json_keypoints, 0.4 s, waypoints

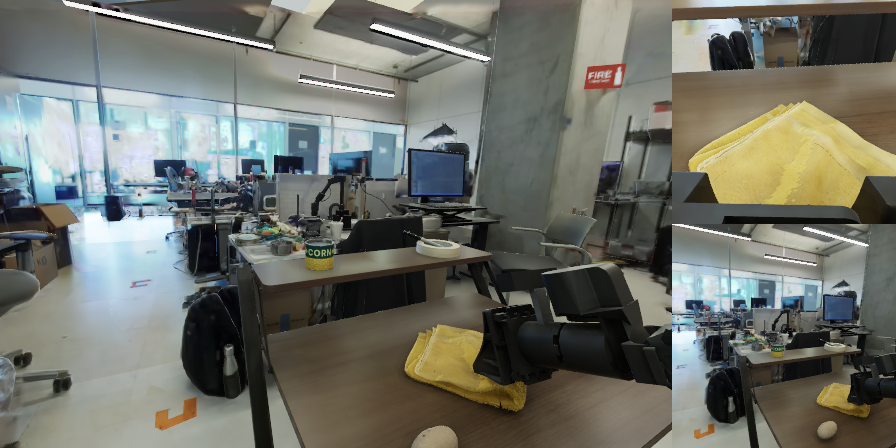R 651 62 35, 90 -4 -44, -5 -100 -2, 38. Camera 361 471 342, 90 -40 -18, -40 -92 3
{"arm": {"points": [543.7, 67.2, 88.6, 652.6, 91.2, 35.9, 649.6, 33.6, 34.9]}}

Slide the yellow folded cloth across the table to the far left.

{"arm": {"points": [563.4, 18.3, 57.3, 675.1, 39.6, 9.1, 671.0, -18.5, 9.2]}}
